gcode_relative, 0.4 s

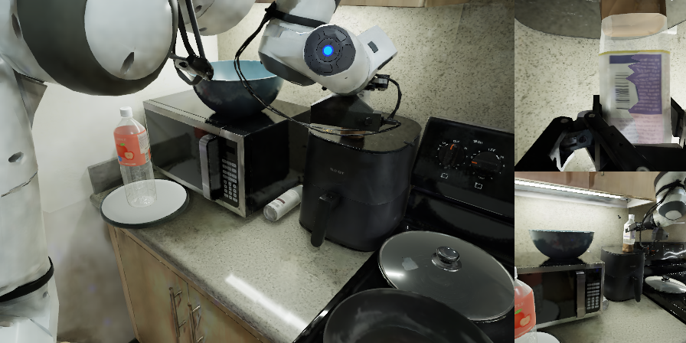R 770 -22 420, 91 21 -35, -23 97 -1, 58. Camera -13 -332 618, 70 54 -46, 61 -79 0

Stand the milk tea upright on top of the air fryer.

G91 G1 X-0.1 Y-0.1 Z-0.2 A0.0 B0.0 C0.0 S20.1
